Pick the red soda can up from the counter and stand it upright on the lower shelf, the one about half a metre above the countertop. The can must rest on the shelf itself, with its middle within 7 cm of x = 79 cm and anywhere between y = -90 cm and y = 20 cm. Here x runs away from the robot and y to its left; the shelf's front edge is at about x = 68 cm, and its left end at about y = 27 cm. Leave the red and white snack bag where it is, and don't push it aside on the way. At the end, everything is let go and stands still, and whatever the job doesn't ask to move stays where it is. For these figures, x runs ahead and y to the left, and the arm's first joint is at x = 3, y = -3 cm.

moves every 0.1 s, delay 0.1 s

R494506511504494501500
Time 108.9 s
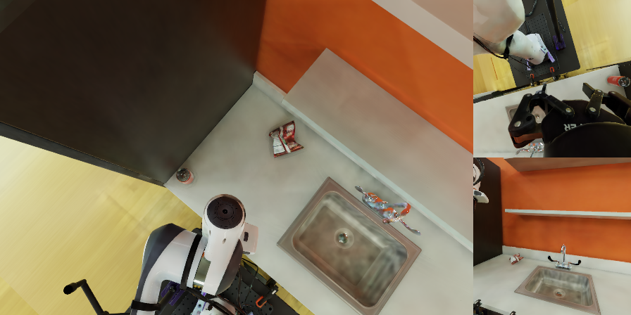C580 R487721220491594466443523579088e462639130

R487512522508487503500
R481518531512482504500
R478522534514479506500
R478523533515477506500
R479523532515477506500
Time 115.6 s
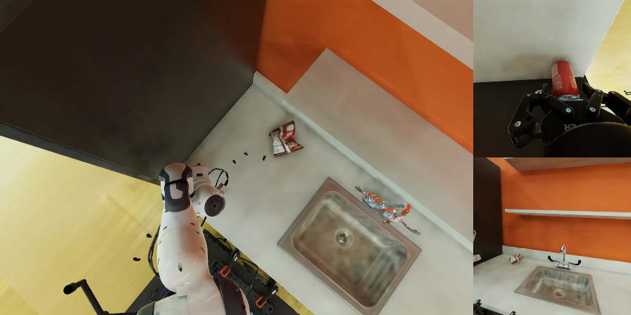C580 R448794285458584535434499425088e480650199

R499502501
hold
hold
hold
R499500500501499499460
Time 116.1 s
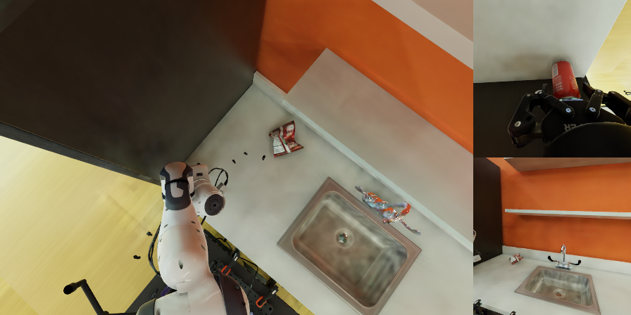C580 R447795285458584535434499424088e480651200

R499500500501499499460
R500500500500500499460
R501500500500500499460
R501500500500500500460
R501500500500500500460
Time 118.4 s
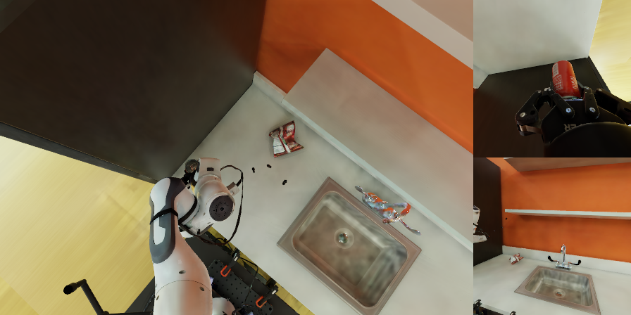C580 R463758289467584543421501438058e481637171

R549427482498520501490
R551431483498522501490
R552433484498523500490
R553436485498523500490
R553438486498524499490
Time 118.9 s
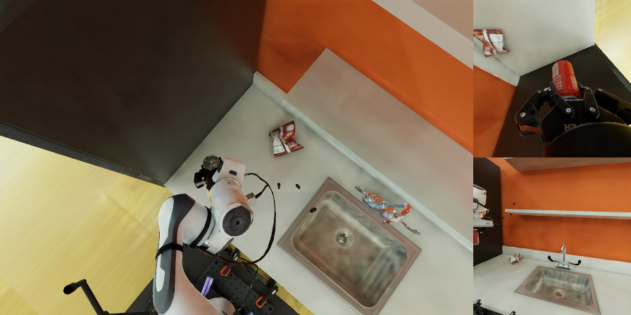C580 R483733288478584550408499461058e481634151

R553438489498524499490
R553437493498524499490
R554437496498524499490
R555438498497524499490
R555439499497524499490
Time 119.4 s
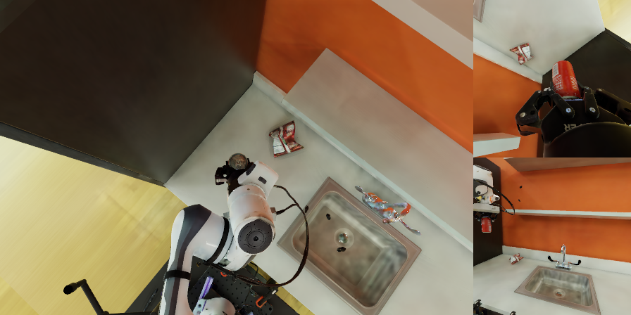C580 R504711286493584554401498490058e476635140

R555440501496524499490
R555440503496523499490
R555440505496523499490
R555440508497522499490
R556440511496521499490
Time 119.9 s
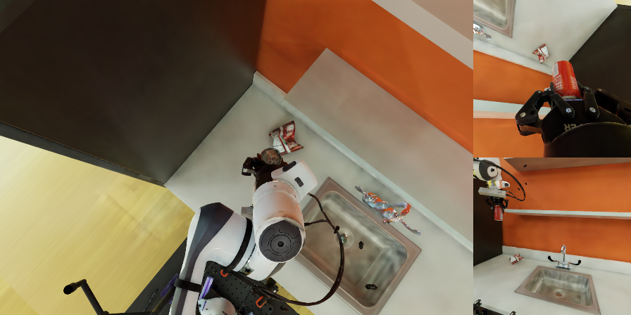C580 R525689285507585552402497518058e473635142

R556440514496520499490
R556440516496519500490
R553441519497517500490
R549443520497514500490
R540451520498511500490
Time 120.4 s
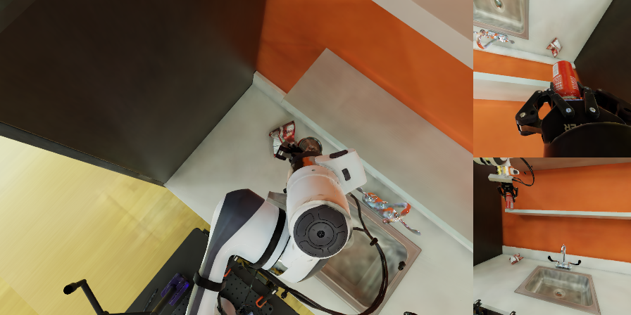C580 R544668287518586547408498540058e478634150

R533459519498508500490
R521473515498505500490
R513484511498504499490
R507491507498503499490
R503494504498502499490
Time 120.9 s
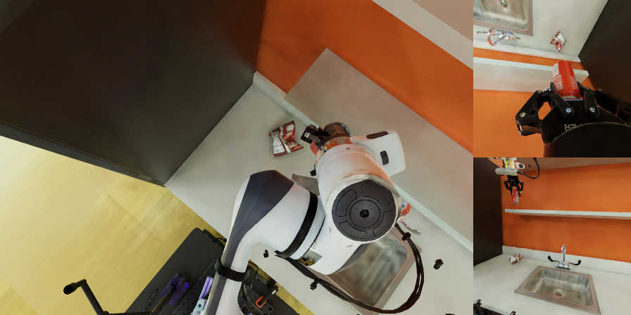C580 R553657291521587546411497546058e486634159

R502495501
R502495500
R502496500
R502498500
hold
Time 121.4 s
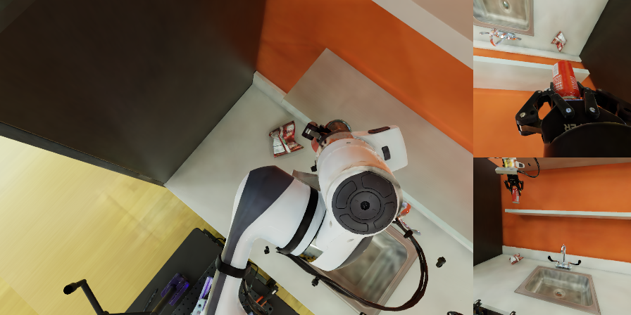C580 R554656292522587544412498547058e487634161

hold
hold
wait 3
R508502510
R517503521
R525505532
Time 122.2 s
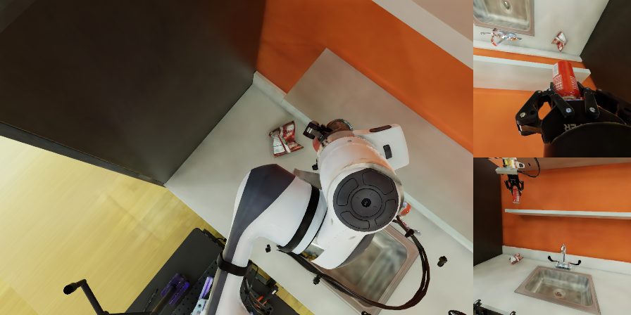C580 R555656292522587543412499547058e488635162

R531507541
R531507541
R531508543
R528507542
R521505535
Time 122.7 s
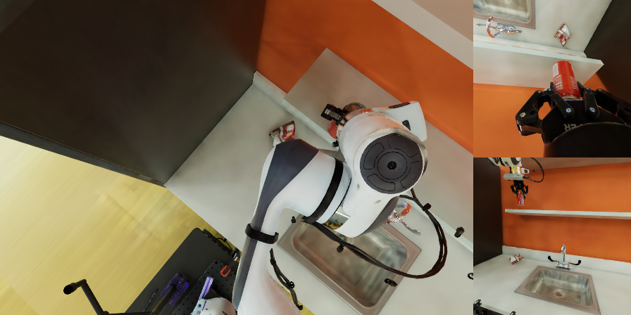C580 R566659303523587543412500548058e498638173

R516507531
R512508527
R509509524
R505507518
R502508514
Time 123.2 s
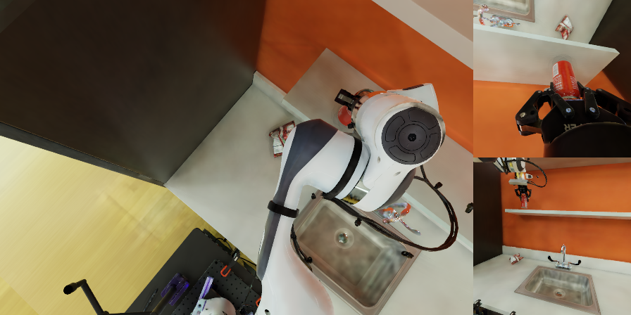C580 R574663313522587543412499548058e507644182

R499509510
R497509508
R497509507
R497508507
R497509506
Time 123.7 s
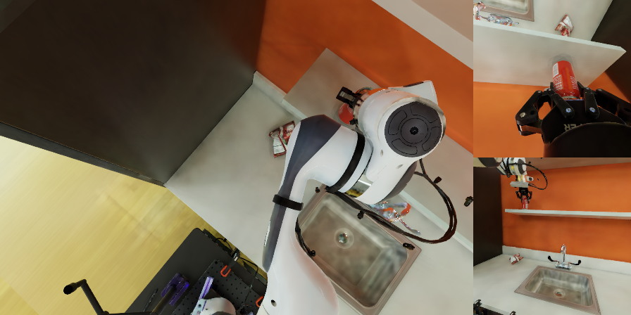C580 R575666314521588543412498548058e508645184

R496510506
R496510506
R496509505
R495507504
R495505504
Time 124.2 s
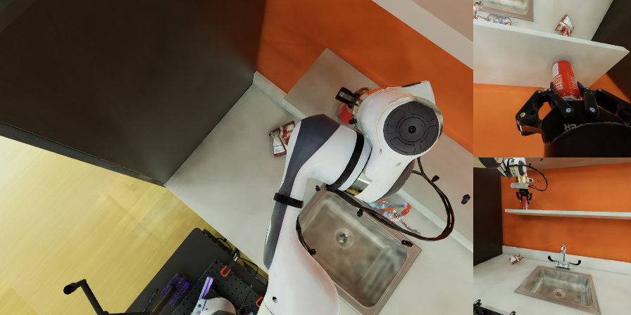C580 R575668315521588543412498548058e509645184

R495504503
R495504503
R495504503
R495504502
R496504499
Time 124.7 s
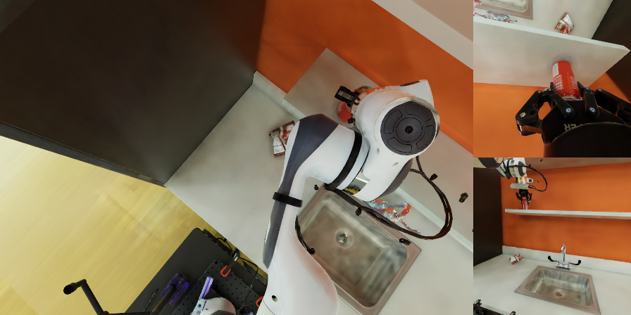C580 R575668316522587544412498547058e509645184

R497504496
R499504496
R500504496
R500504497
R501504498
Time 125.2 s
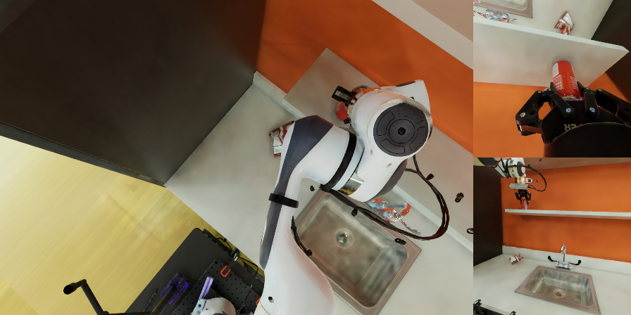C580 R574668316523587545412499547058e507645183

R501504498
R501504498
R501504498
R501504499
R500504499
R500504499
R500504499
R500504499
R500504499
R500504499499500501531
R500504499499500501531
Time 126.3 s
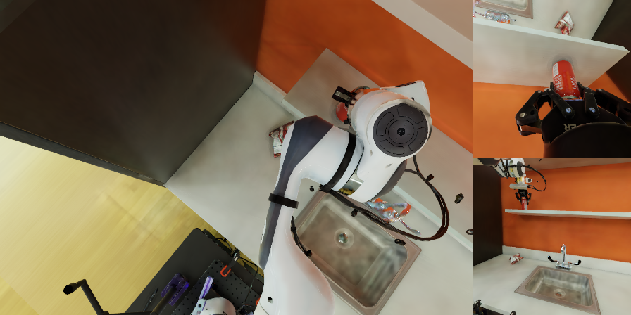C580 R574668316523587544412499547058e507644183

R500504499499500501531
R500498502501500500523
R498491504502499500514
R498489505503499499506
R498489505
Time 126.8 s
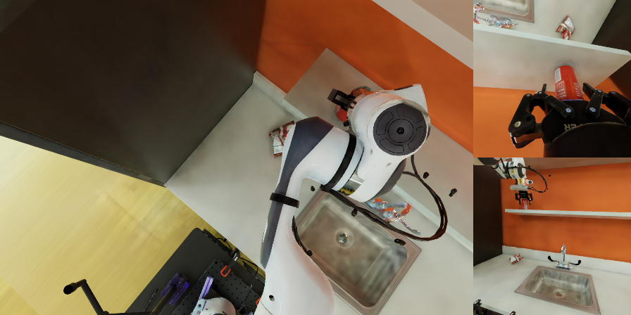C580 R574671314522588542412499548089e507644183

R498490505
R499493504
R500497503
R501500503
R501501502
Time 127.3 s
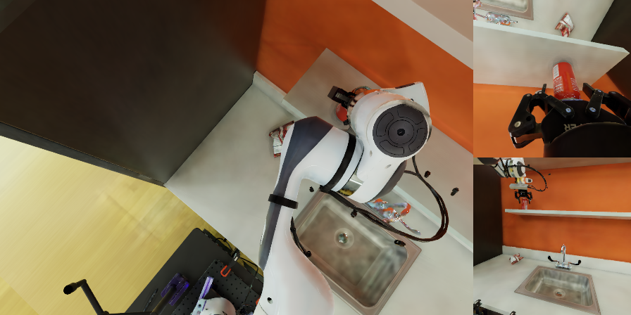C580 R574668315523587544412499548089e507644183

R501502501
R495496490
R490489479
R483475463
R477464448
R475457444
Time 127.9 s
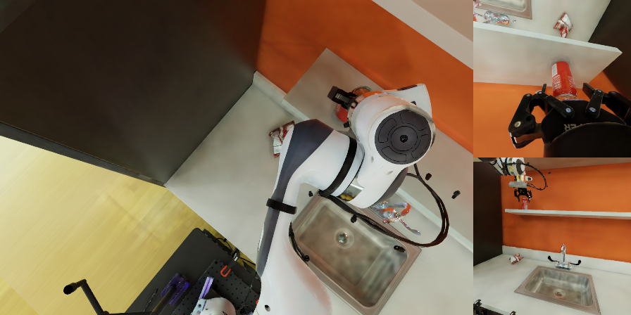C580 R572664313522586546412497547089e505643180

R475456445497501500500
R481462457496501500500
R487470468496500500500
R494485481497500501500
R500494489
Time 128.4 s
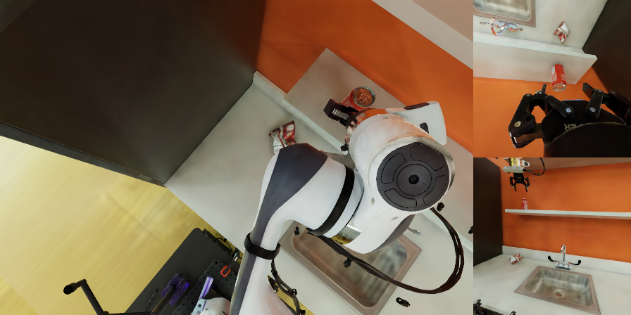C580 R564647299523586546412499548089e497638171

R503501494
R503503495
R502502495
R502502496
R502501496
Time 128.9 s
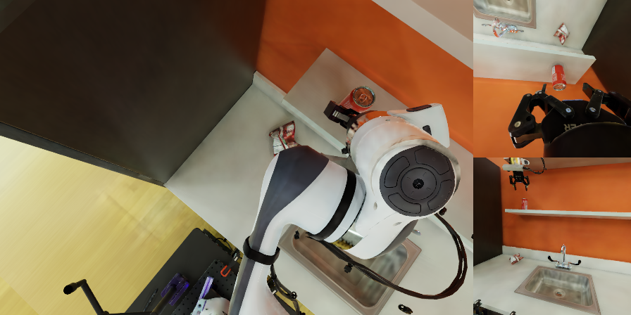C580 R564646297523587545412498548089e497637171

R502500498
hold
hold
hold
hold
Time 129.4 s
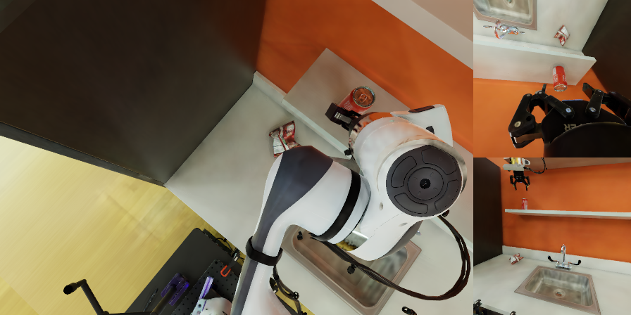C580 R564646297522587544412498548089e498638171

hold
hold
hold
hold
hold
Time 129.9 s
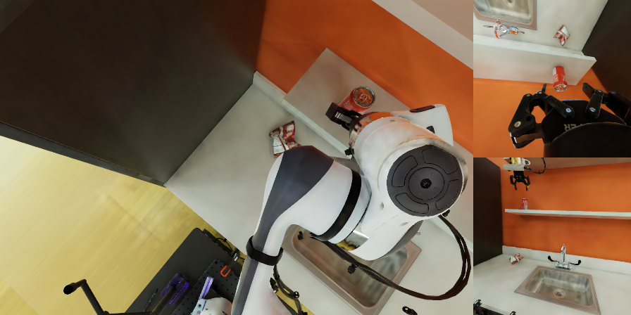C580 R565646297522587544412498547089e498638171

hold
hold
hold
hold
hold
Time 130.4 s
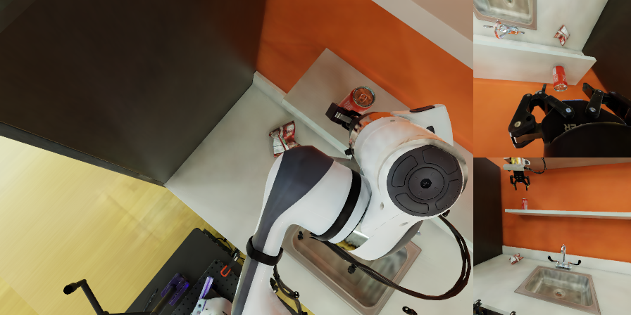C580 R565646297522587544412498547089e498638171

hold
hold
hold
hold
hold
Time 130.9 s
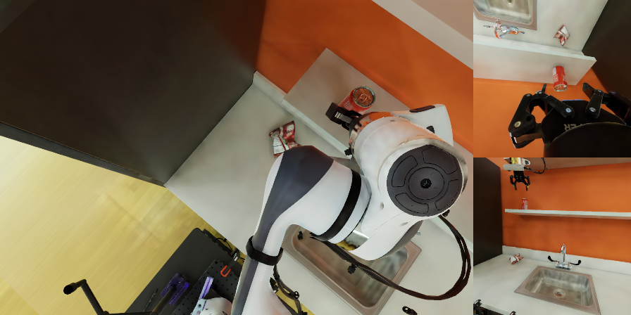C580 R564646297522587544412498547089e498638171

done
